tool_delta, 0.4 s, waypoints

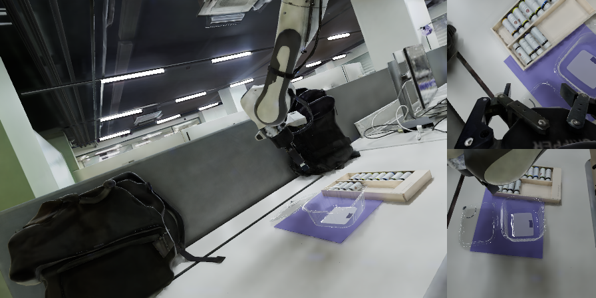R 242 207 847, 34 93 16, -19 23 -96, 82. Camera 362, -2 5 100, 93 37 0

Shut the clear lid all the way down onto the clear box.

R425557462542496555499
